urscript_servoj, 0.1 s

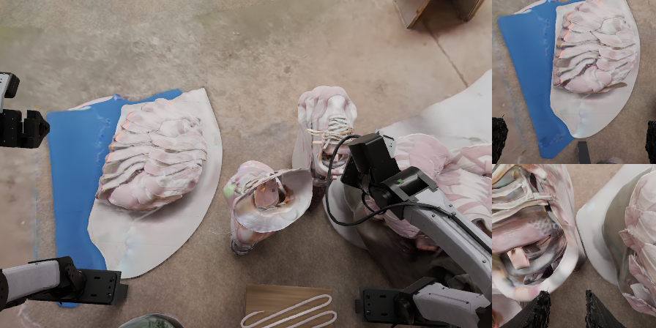R joints 32 80 55 -38 16 44, 302 -270 476, 51 -1 -86, -25 -96 -13, 26. L joints 11 78 99 -84 7 11, 280 439 664, 46 -3 -89, -4 -100 2, 94. Camera -22 -20 1319, 36 2 -93, 6 -100 0
servoj([0.5499, 1.3914, 0.9568, -0.6702, 0.2721, 0.7630]) # right
rq_move(185) # right
servoj([0.1984, 1.3593, 1.7320, -1.4672, 0.1264, 0.2001]) # left
rq_move(0) # left

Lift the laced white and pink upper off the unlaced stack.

servoj([0.5472, 1.3996, 0.9558, -0.6564, 0.2973, 0.7610]) # right
rq_move(187) # right
